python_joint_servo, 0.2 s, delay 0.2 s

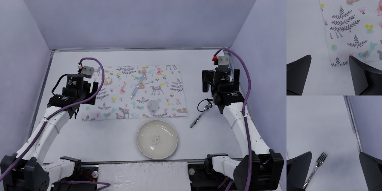R joints 2 67 55 -22 23 -6, 342 -358 208, 78 -37 -50, -23 -92 31, 90. L joints -14 68 55 -31 -11 6, 322 267 173, 74 2 -67, -15 -97 -20, 75. Camera -164 11 949, 52 -2 -85, -3 -100 1
right.servo_j([0.040, 1.169, 0.958, -0.376, 0.409, -0.105])
right.gripper.move(0.090)
left.servo_j([-0.243, 1.181, 0.966, -0.539, -0.195, 0.098])
left.gripper.move(0.075)

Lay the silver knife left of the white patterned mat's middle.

left.servo_j([-0.349, 1.353, 1.052, -0.434, -0.233, 0.013])
left.gripper.move(0.060)
